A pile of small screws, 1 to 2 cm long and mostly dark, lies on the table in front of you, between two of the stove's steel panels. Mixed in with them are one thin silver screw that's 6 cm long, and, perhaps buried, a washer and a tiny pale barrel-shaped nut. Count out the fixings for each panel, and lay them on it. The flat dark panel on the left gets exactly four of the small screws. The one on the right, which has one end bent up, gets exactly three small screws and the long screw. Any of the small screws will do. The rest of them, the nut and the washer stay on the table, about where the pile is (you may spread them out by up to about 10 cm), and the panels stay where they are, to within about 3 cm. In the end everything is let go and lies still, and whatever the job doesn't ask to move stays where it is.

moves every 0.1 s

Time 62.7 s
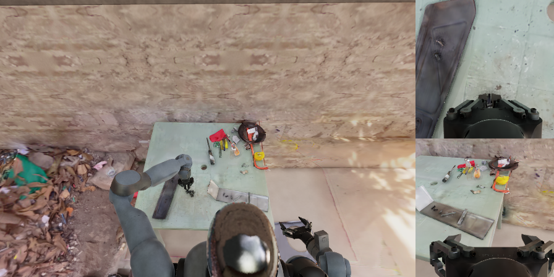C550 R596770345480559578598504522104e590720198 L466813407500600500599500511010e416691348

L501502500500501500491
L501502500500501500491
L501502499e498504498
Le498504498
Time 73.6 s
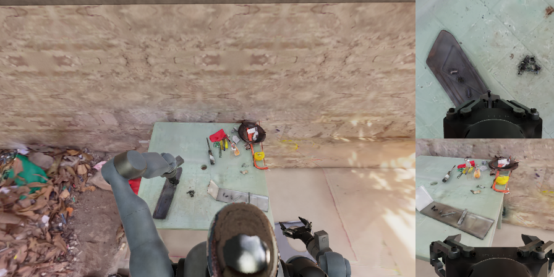C550 R596770345480559578598504522104e590720198 L448803406501600507571504430005e425655350

L487509498501483499496e507499502
L484507501502483500496
L483508501502482500496
L486511499501482500496
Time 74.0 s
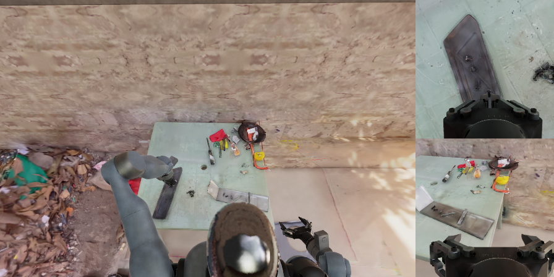C550 R596770345480559578598504522104e590720198 L442805407500599511587506451005e424656350

L489514497501483499496e501507503
L489514499502483499496e503507503
L489514500501488501496
L492514499500493500496
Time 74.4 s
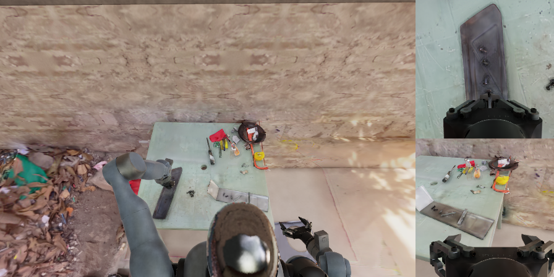C550 R596770345480559578598504522104e590720198 L438810407498599512595505470005e424659351

L496509500500497500514
L499504500500499500510
L501498500500500500507e510495503
L501494499e511491502
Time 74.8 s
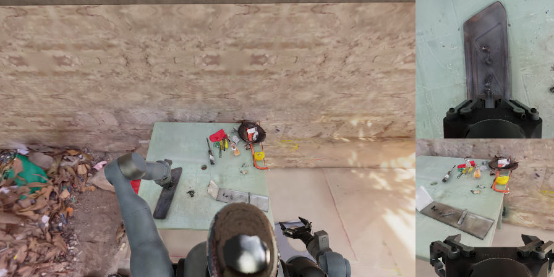C550 R596770345480559578598504522104e590720198 L438811407498599513596505472014e425659351

L502482499
L504473498
L504481498
L501495498
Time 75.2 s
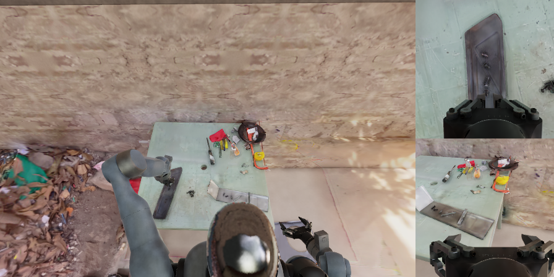C550 R596770345480559578598504522104e590720198 L439803408498599514596506472014e426652350

L499503495
L499502496
L499502496
L499502497
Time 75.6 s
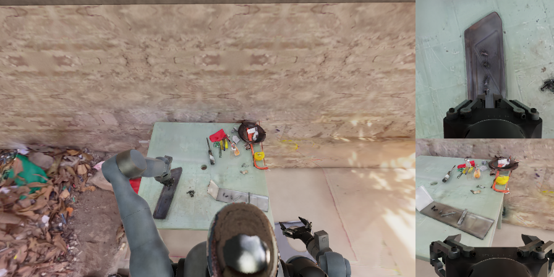C550 R596770345480559578598504522104e590720198 L439803408498599513596506472014e426652350

L499502498
L499501498
hold
hold
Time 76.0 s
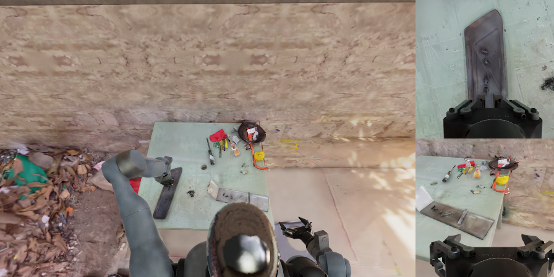C550 R596770345480559578598504522104e590720198 L439804407498599513596505472014e425652349

L498486498505500501500
L496472495509500502500
L491465485511501502540
L487467477511501503540
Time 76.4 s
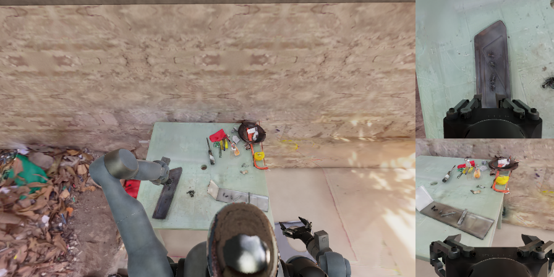C550 R596770345480559578598504522104e590720198 L435793405494596526595513473033e420643343

L485474472510500503540
L490478475511501502540e474482472
L495488484506501501540e482492482
L502497491501500499537
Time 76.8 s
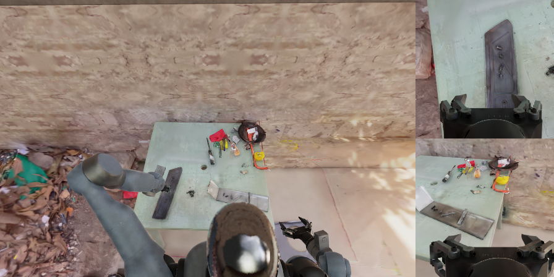C550 R596770345480559578598504522104e590720198 L430787397491593536595519474087e413636334

L503498501500500500522
L502498502501500500510
L502498502
L502499501
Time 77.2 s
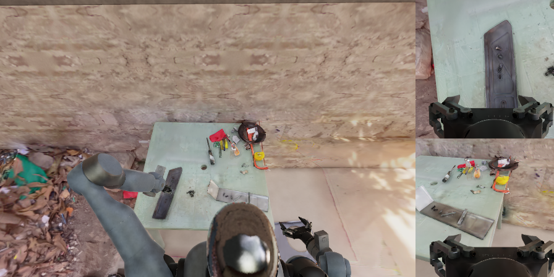C550 R596770345480559578598504522104e590720198 L431787397491593536595519475103e413636334

hold
hold
hold
hold
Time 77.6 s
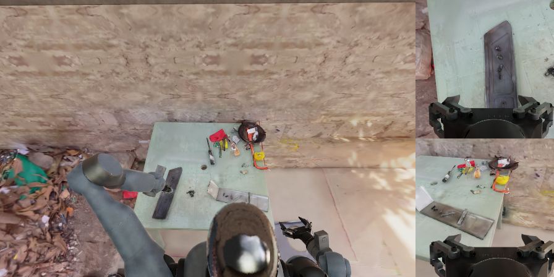C550 R596770345480559578598504522104e590720198 L431786397491593537595519475103e413636334

hold
hold
hold
hold
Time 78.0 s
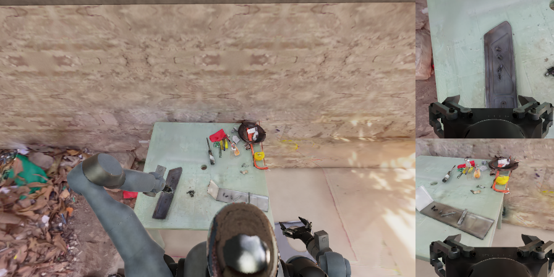C550 R596770345480559578598504522104e590720198 L431786397491593537595519475103e413636334

hold
hold
hold
hold
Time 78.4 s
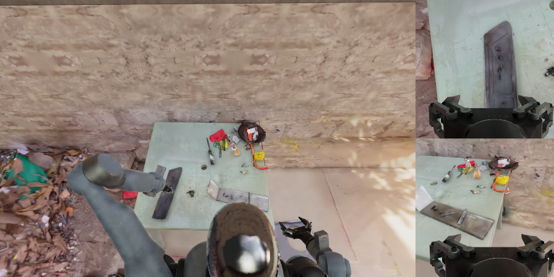C550 R596770345480559578598504522104e590720198 L431786397491593537595519475103e413636334

done
